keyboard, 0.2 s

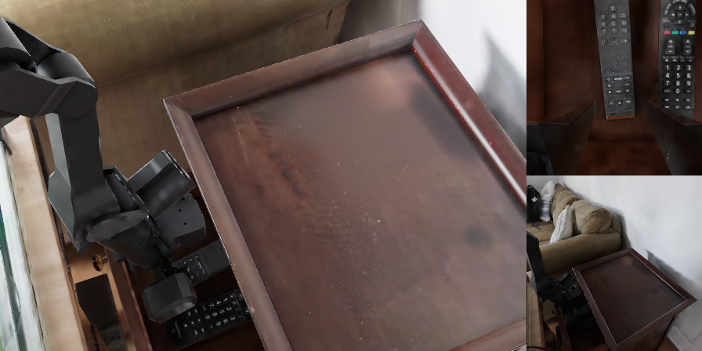R -124 843 378, 30 95 12, 38 0 -92, 57. Camera 1013, 0 85 53, 100 0 0

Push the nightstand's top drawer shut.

> a4 r9 s3 k1 j2 x5
